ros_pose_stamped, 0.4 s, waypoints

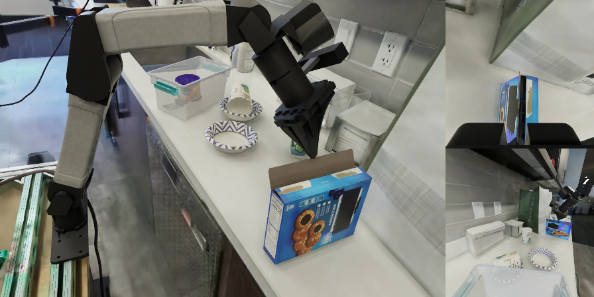R 438 -199 181, 58 -38 -73, 8 -86 51, 1. Camera 111 -522 463, 35 75 -56, 92 -37 9
pose: {position: {x: 0.4378, y: -0.1985, z: 0.1814}, orientation: {x: 0.922, y: 0.117, z: 0.282, w: 0.239}}
gripper: {position: 0.0007}

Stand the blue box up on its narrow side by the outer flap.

pose: {position: {x: 0.4386, y: -0.1990, z: 0.1810}, orientation: {x: 0.922, y: 0.117, z: 0.282, w: 0.240}}
gripper: {position: 0.0000}
